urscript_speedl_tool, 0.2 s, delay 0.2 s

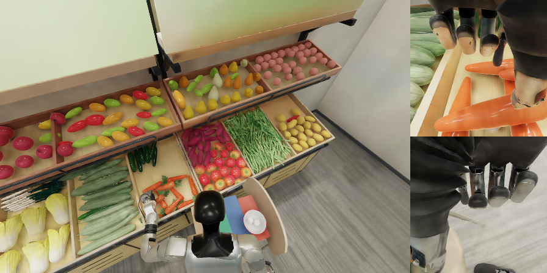R 284 1263 32, -55 80 25, -83 -56 -4, 72, tips -17 -65 142, -16 -158 135, 5 -90 99, 16 -92 90, 31 -99 81. L -360 1062 353, 10 99 6, -61 2 80, 49, tips -19 76 139, -19 140 134, -3 95 93, 11 100 86, 25 101 78. Camera 1411, -2 78 63, 100 3 0

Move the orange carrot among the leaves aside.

speedl(in_tool([0.000, 0.000, 0.000, 0.00, 0.00, 0.00]), a=5) # right
rq_move(0) # right
set_thumb([0.000, 0.000, 0.000]) # right
set_index([0.000, 0.000, 0.000]) # right
set_middle([0.000, 0.000, 0.000]) # right
set_ring([0.000, 0.000, 0.000]) # right
set_little([0.000, 0.000, 0.000]) # right
speedl(in_tool([0.003, 0.004, 0.125, 0.00, -0.01, 0.00]), a=5) # left
rq_move(67) # left
set_thumb([0.000, 0.000, 0.000]) # left
set_index([0.000, 0.000, 0.000]) # left
set_middle([0.000, 0.000, 0.000]) # left
set_ring([0.000, 0.000, 0.000]) # left
set_little([0.000, 0.000, 0.000]) # left
